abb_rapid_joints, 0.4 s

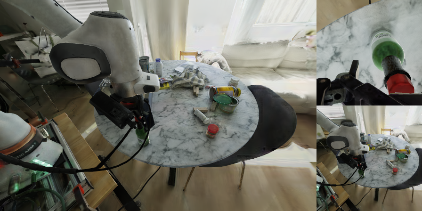R joints -9 -7 -31 -151 -5 146 -37, 331 -265 130, 0 0 -100, -2 100 0, 84. Camera 185 -529 494, 51 53 -68, 68 -73 -5
MoveAbsJ [-8.9,-7.1,-30.5,-151.3,-5.2,146.1,-36.7], vmax, fine, tool0;
g_MoveTo 84.4;

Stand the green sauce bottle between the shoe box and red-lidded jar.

g_MoveTo 44.2;
